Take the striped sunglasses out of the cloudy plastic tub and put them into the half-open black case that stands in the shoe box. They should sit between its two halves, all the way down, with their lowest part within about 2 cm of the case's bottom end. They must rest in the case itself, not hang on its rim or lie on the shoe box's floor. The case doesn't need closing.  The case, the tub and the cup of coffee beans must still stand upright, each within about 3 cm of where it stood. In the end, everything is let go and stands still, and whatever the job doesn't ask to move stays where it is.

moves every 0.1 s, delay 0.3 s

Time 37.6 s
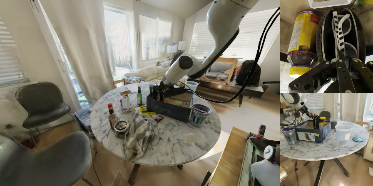C527 R537582414483575564405504470008e593456316

hold
hold
hold
hold
hold
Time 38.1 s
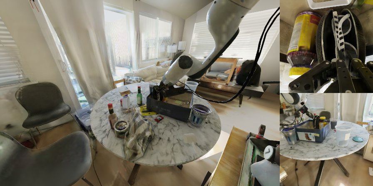C527 R537582414483575564405503471008e593456316

hold
R500500501
R500500502
R501500504
R500500505
R500500504
R500500503
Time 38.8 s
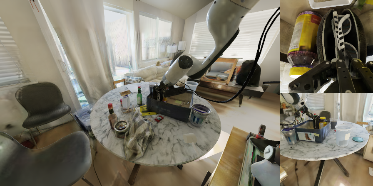C527 R537582415483575564405504470008e593456316

hold
hold
hold
hold
hold
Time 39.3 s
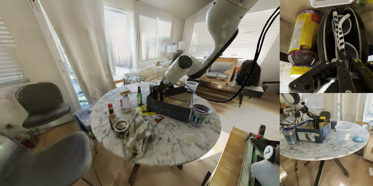C527 R537582416483575564405504470008e593457316

hold
hold
R500500500500500500514
R500500500500500500509
R500500500500500500508
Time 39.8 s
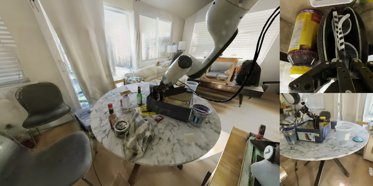C527 R537582416483575564405504470008e593457316

hold
hold
hold
hold
hold
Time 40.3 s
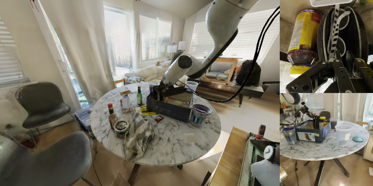C527 R537582416483575564405504470016e593457316

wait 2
R502496496
R503492492
R504483485
R507474478
R510465471497500499540
R510468472497500499540
R511466469494501499540
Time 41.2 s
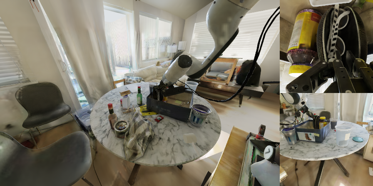C527 R537581415483575564405504470016e594456315

R511475472495501499540
R512473470493501497540
R513470469491501496540
R513474473492501495534
R512479475493500495526
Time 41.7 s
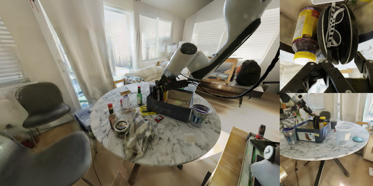C527 R537569409483579559405502469054e604450307

R511490477494500496517
R510498480496501496508
R509503483497501497500
R507504485497501497500
R506503486498501497500
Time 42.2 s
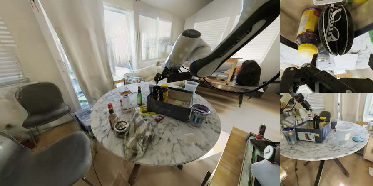C527 R539561407484582554405502469088e610447301

R505502487498502497500
R504501489
R503500492
R502499496
hold
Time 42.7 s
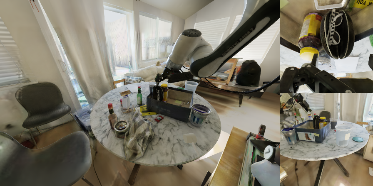C527 R540562404486584553405504469088e612447299

hold
hold
R499501502
R499501502
R499501502
